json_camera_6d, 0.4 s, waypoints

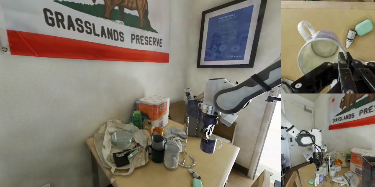R 365 262 630, -1 97 23, -76 14 -63, 6. Camera 604, 1 -98 -22
{"arm": {"position": [0.365, 0.262, 0.630], "rotation": [0.647, 0.184, -0.740, -0.763, 0.142, -0.631], "gripper": 0.006}}

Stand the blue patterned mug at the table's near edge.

{"arm": {"position": [0.441, 0.344, 0.713], "rotation": [0.100, 0.236, -0.967, -0.995, 0.044, -0.093], "gripper": 0.000}}
